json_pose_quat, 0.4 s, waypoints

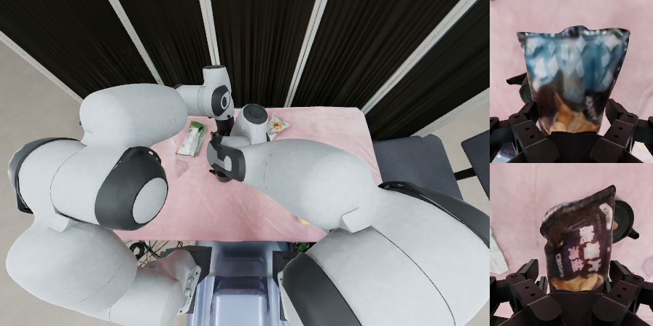R 488 48 140, 13 25 -96, -56 82 14, 85. L 518 72 128, -38 -11 -92, 57 -81 -14, 77. Camera 142 -28 851, 37 3 -93, 6 -100 -1
{"right": {"position": [0.488, 0.048, 0.140], "rotation": [0.097, -0.285, 0.948, 0.102], "gripper": 0.085}, "left": {"position": [0.518, 0.072, 0.128], "rotation": [0.009, -0.930, -0.308, 0.201], "gripper": 0.077}}

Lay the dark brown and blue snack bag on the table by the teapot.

{"right": {"position": [0.485, 0.049, 0.123], "rotation": [0.103, -0.286, 0.946, 0.110]}, "left": {"rotation": [0.009, -0.930, -0.307, 0.201]}}
